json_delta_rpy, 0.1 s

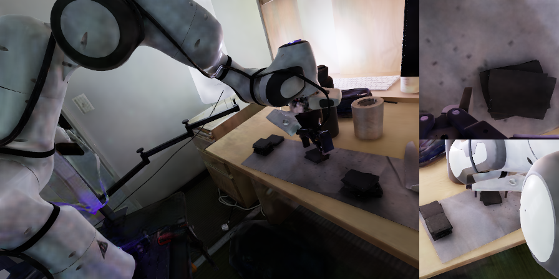R 669 147 15, 0 0 -100, 0 100 0, 88. Camera 387 -373 457, -1 91 -42, 91 -17 -38

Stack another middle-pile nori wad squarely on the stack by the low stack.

{"arm": {"grip": 0.95}}
